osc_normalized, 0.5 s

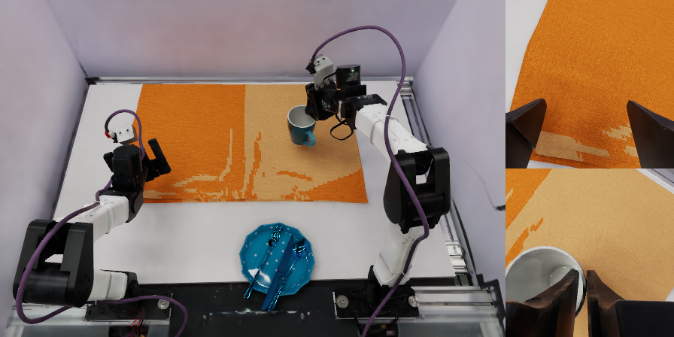R 502 -167 165, 66 45 -60, 56 -83 -1, 8. L 368 293 97, 87 11 -47, 23 -95 19, 85. Camera -168 11 964, 51 -1 -86, -1 -100 1

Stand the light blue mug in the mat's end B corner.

[0.290, -0.232, -0.034, -0.008, 0.007, -0.555, 1.00, 0.000, 0.000, 0.000, 0.000, 0.000, 0.000, -1.00]
